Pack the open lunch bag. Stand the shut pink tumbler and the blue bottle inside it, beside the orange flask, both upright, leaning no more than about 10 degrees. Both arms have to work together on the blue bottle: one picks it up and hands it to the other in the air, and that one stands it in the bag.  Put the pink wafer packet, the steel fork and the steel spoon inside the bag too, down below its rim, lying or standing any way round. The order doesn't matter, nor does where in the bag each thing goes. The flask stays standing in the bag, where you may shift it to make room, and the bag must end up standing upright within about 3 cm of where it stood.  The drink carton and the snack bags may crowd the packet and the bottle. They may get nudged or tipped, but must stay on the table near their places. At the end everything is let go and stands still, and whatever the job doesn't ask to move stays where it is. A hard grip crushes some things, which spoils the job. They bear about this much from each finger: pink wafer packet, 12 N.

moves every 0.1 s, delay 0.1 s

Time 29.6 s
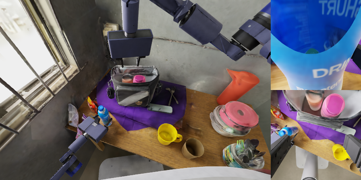C549 R494583357497598521599500515061e577544332 L454673344553514584585501447082e386647201 E492550

L500500500500500500471
L500500500500500500481
L500500500500500500481
L500500500500500500481
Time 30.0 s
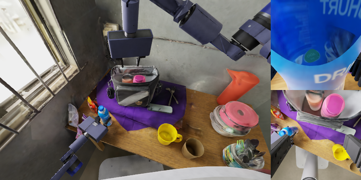C549 R494583357497598521599500515061e577544332 L454673344553514584585500447060e385647202 E492550

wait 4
L499489499
L498478498
L501463497
L504451496
R496499493 L515449496
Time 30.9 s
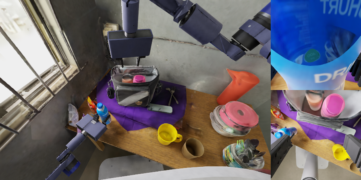C549 R494583357497598521599500515061e577544332 L454662343552514584585501447060e381646202 E492550

R493499486 L525452497
R491498479 L533454498
R489498475 L535456499
R488498474 L537457499
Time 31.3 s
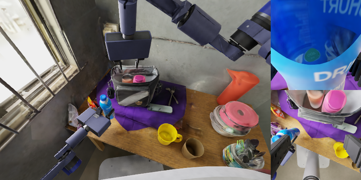C549 R492583352497598521599500513061e575544331 L465643342552515584585501447060e379646208 E492550

R488498474 L537457499
R490499478500498500500e492493496 L537457499
R492499482e494491497 L537457499
R496499490 L529466499
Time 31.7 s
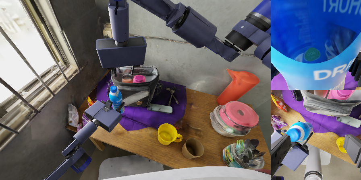C549 R488583342497598520599500514061e571543330 L481626341552515584585500447060e389648218 E492550

R499499497 L521475499
L510488500
L502495500
hold
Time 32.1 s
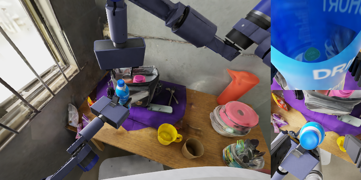C549 R487583340497598520599500515061e570542330 L488617341553514584585500447060e396649224 E492550

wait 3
R495507497
R491513494
R493517494500500500487
R496519496500500500487
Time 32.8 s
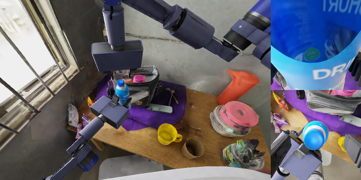C549 R485585339497598521599500515057e569543329 L488617341553514584585500447060e396649224 E492550

R498518498500500500494
R499517499
R500509500500500500463
R500503500500500500463
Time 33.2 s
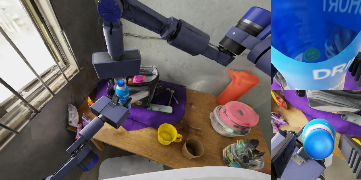C549 R484592338497598521599500515043e569547330 L488617341553514584585500447059e396649224 E492550

R500500500500500500475
R500500500500500500481
R500500500500500500481
R500500500500500500481
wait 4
L500500500500500500524
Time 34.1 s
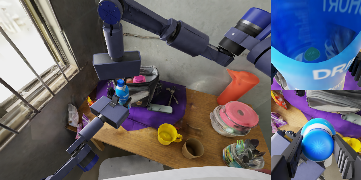C549 R484593338497598521599500515031e569548330 L488617341553514584585500447060e396649224 E492550

L500500500500500500524
L500500500500500499516
hold
hold
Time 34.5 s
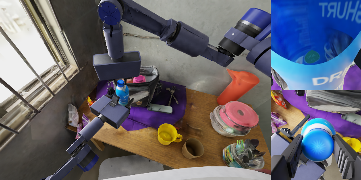C549 R484593338497598521599499515031e569548330 L488616341553513584584501446082e396649223 E492550

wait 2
L495503491
L490505483
R503490505 L482510469
R507481510 L475512459
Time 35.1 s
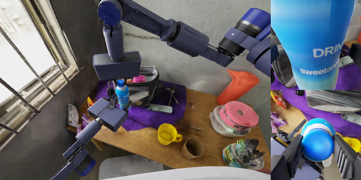C549 R484593338497598521599500515031e569547330 L485617336553513584584501446082e393648218 E492550

R512465519 L479512465
R516453526 L485509475
R522452534 L493505488
R527457540 L498503496
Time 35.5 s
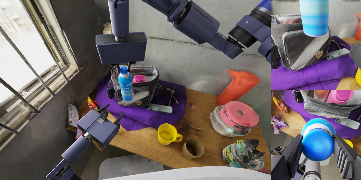C549 R490578346497598520599500516031e572540330 L477621323553513584584500446082e386646202 E492550

R532473548
R535487553
R537496556e526491503
R537499555e523493502
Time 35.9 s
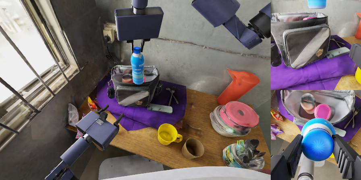C549 R504568366497598520599499516031e581533331 L477621323553513584584501446082e386646200 E492550

R537500555
R536503554
R524524535
R512543517
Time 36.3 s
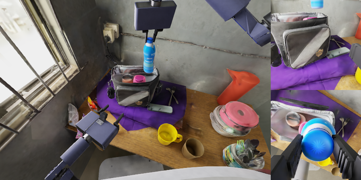C549 R519570388497598521599500516031e589533332 L477621323553513584584501446082e386646200 E492550

R504552506
R501555501
R500556499
R501556500
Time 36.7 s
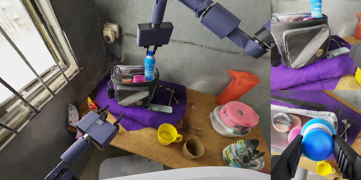C549 R520592390497598520599500516031e595545334 L477621323553513584584501446082e386646200 E492550

R501555500
R501555500
R501550500
R500546500
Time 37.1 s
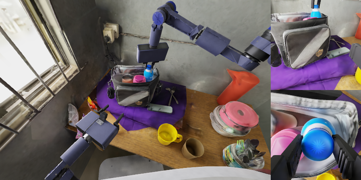C549 R521615390497598520599500516031e598557335 L477621323553513584584501446082e386646200 E492550

R500535500
R500526499
R500519500
R500516500
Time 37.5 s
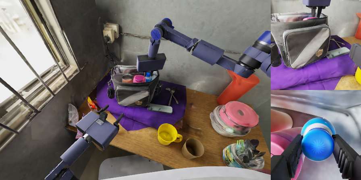C549 R521628390497598520599500516031e599564334 L477621323553513584584501446082e386646200 E492550

R500508500500500500514
R500503500500500500514
R500501500500500500509
hold
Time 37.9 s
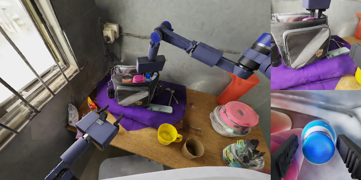C549 R520630391497598521599500516044e599565334 L477621323553513584584501446082e386646200 E492550

hold
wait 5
R501489500
R501479500
R502462500
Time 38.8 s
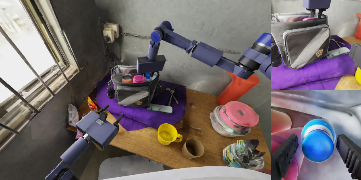C549 R521629390497598520599500516044e599564334 L477621323553513584584501446082e386646200 E492550

R503447499500501500500
R526462492497508500478
R549484485495514501478
R561498483494516501488
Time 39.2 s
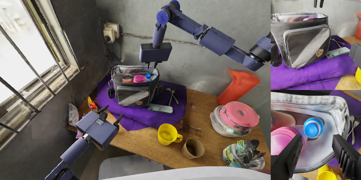C549 R527611388498598519600501508030e605556334 L477621323553513584584501446082e386646200 E492550

R562503482493516501500
R560512482493516501500
R559520482493517501500
R545537486494515500500
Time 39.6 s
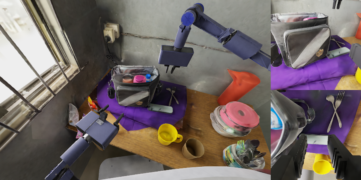C549 R552615380499600509599502483023e625560331 L477621323553513584584501446082e386646200 E492550

R532550490495513500500
R517560494496510500500
R506563498497507499500
R502559499497505499500
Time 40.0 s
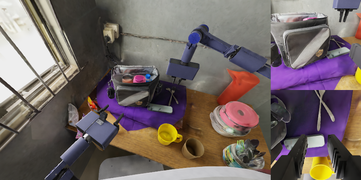C549 R564635376500600503594501466023e635570326 L477621323553513584584501446082e386646200 E492550

R500554499498504500500
R500550499
R500549498
R500539499
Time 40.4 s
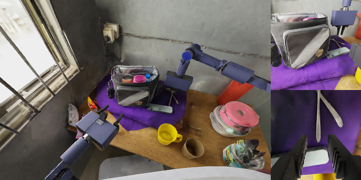C549 R564658376500600501592500461023e634579324 L477621323553513584584501446082e386646200 E492550

R500529499
R500514500
R500504499
hold
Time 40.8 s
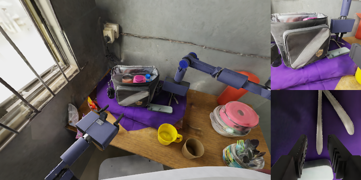C549 R564667376500600500592500461023e633584323 L477621323553513584584501446082e386646200 E492550

hold
R503506504
R505512507
R505513507
R504512505500499500500
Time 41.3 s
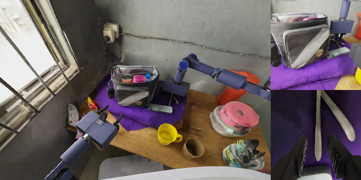C549 R566671378500600500592500461023e632585323 L477621323553513584584501446082e386646200 E492550

R502511502
R500509500
R499508500
R500508500
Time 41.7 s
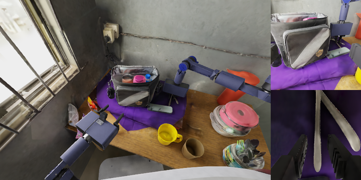C549 R566675379500600500592500462023e632587323 L477621323553513584584501446082e386646200 E492550

R500505500
hold
hold
hold
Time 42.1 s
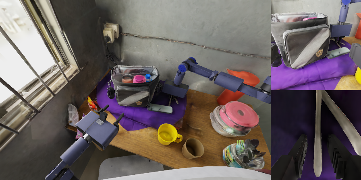C549 R566676379500600500592500462023e631588323 L477621323553513584584501446082e386646200 E492550

R499501499
R500503500
R500502500
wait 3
R500502500
R500503499500499500500
R500502499
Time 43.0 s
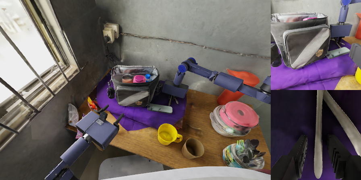C549 R566677379500600500592500462022e631588323 L477621323553513584584501446082e386646200 E492550

hold
hold
hold
R501501500500500500478
R501501500500500500478
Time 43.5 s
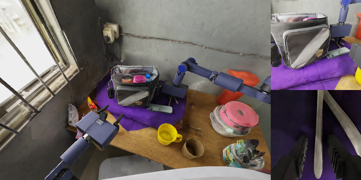C549 R566677379500600501593501463016e631588323 L477621323553513584584501446082e386646200 E492550

R500501500500500500490
R500501499499500500493
R501501499499500500493
R501501499500500500493
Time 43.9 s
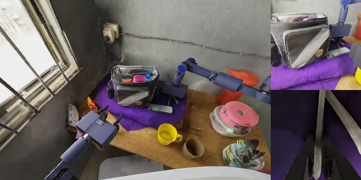C549 R565677380499600501593501463007e631588323 L477621323553513584584501446082e386646200 E492550

hold
hold
hold
hold
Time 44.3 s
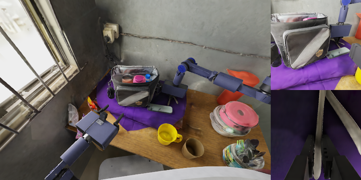C549 R565677380499600501593501463007e631588323 L477621323553513584584501446082e386646200 E492550

R501492499
R501482499
R506484487500497500493
R510489475500493500493
R515496469500491499493
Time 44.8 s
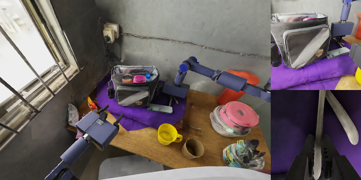C549 R567673375499600500594501467007e635586322 L477621323553513584584501446082e386646200 E492550

R516500467500491500493
R513504472500493500493
R511507477500494500493
R506511487500497500493
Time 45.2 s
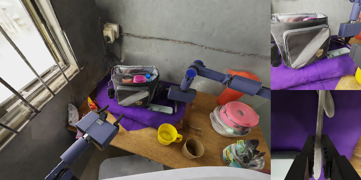C549 R572672363500600500597500477007e644585317 L477621323553513584584501446082e386646200 E492550

R503515496
R500509499500500500515
R500503500500500500515
R500500500500500500509
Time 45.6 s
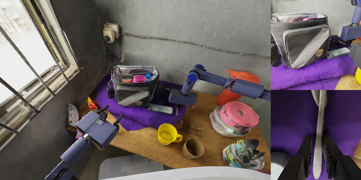C549 R574676360500600500598500479017e646586315 L477621323553513584584501446082e386646200 E492550

hold
hold
hold
R500491500
R500483500
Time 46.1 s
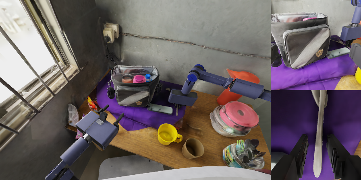C549 R574676360500600500598500479021e646586316 L477621323553513584584501446082e386646200 E492550

R504483513496500500520
R506484529493501501520
R508491538492502502509
R507497540491502502500
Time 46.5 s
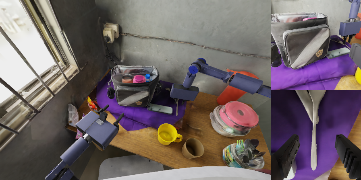C549 R576671367500600493598499479041e643583318 L477621323553513584584501446082e386646200 E492550

R508500540490502502500
R507500539490502502500
R505499530493502502500
R502499522495502501500
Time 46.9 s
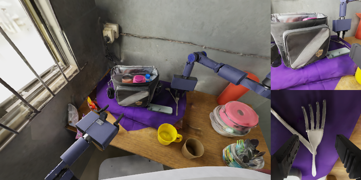C549 R581671384496598480597499477041e629583325 L477621323553513584584501446082e386646200 E492550

R501499511497501500500
R498499503
hold
hold
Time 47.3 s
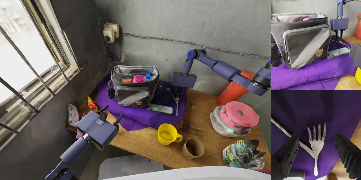C549 R581670388496597476597498476041e621582328 L477621323553513584584501446082e386646200 E492550

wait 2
R499505497500501501500
R499510495500502501500
R500513497
R500513499
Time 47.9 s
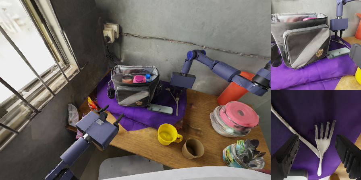C549 R579671388494597477597500475041e621582328 L477621323553513584584501446082e386646200 E492550

R500512499
R500512500
R500507500500500500468
R500502500500500500468
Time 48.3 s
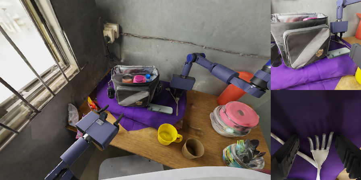C549 R581676388494597477597500474035e620584328 L477621323553513584584501446082e386646200 E492550

R500500500500500500480
R500500500500500500486
R500501499500500500486
R500501500500500500486
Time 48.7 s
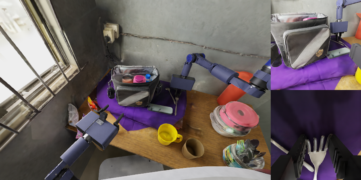C549 R580676388494597477597500474024e620584328 L477621323553513584584501446082e386646200 E492550

R501500500
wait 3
R500489500 L491505500497497501461
R499477499 L481510500494493501461
R499464500502498503490 L465517499488486501474
R501455501505495505490 L453524498484482501490
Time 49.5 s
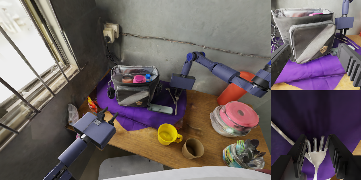C549 R579671387493597477597501476024e623583327 L471624323546519587588499453051e388646197 E492550

R502444502511488511490 L447529497482479501495
R501437502516482517490 L443533496481478501500
R502434502519481519490 L446537494483479501500
R501433501519480519490 L449540492484480501500
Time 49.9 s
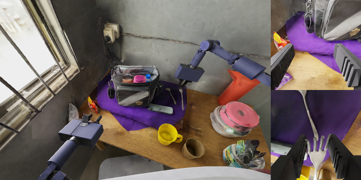C549 R579647387478597491598522498024e642576321 L448636323518543589598493483045e399644188 E492550

R496433501519481518490 L453545489486481501500
R491433501519482517490 L457547488488483502500
R481437501518485514490 L461552485490485502500
R473439501518488511490 L464553484492486501500
